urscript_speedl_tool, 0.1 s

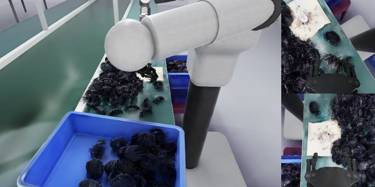R 23 404 1009, -1 86 -50, -100 -1 1, 71. L 37 440 747, 28 88 38, 81 0 -59, 61. Camera 537, 0 58 81, 100 0 0

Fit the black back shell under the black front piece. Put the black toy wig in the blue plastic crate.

speedl(in_tool([-0.019, 0.007, -0.018, 0.00, 0.00, 0.00]), a=5) # right
rq_move(4) # right
speedl(in_tool([0.012, -0.003, 0.006, 0.00, 0.00, 0.00]), a=5) # left
rq_move(64) # left
